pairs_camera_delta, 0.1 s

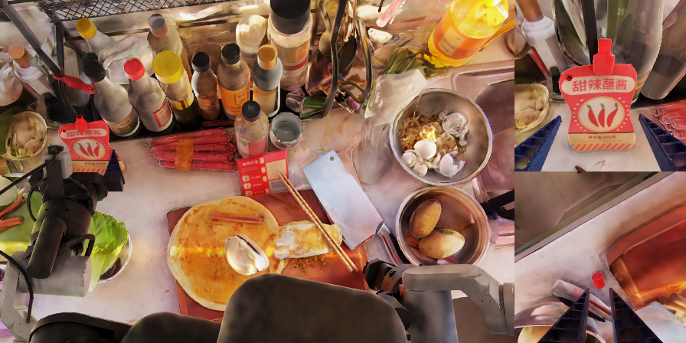R 252 195 1042, 0 6 100, -94 -33 2, 28. L -336 -36 1035, 0 -74 67, 100 1 1, 103. Camera 1096, 0 -22 -98

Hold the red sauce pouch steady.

R: position x=+0 y=+4 z=+14 rotation rx=-0.4 ry=-0.4 rz=+0.5 grip=-1 | L: position x=+0 y=-8 z=+9 rotation rx=-0.5 ry=+0.3 rz=+0.0
